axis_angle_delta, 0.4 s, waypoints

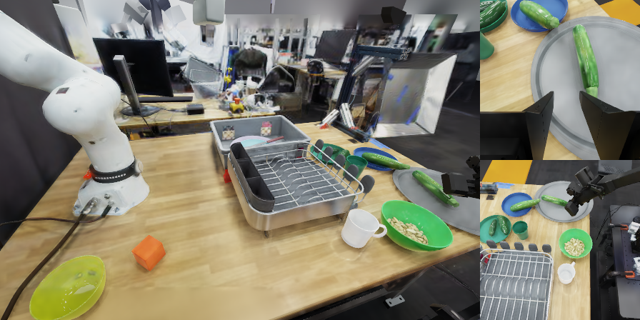R 347 -203 88, 60 -20 -78, -40 -92 -7, 33. Camera 113 576 493, 79 -25 -56, -29 -96 2

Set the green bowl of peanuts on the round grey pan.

position: -8.2 13.6 1.5; rotation: 0.60 0.74 0.31 26.8; gripper: 2.9
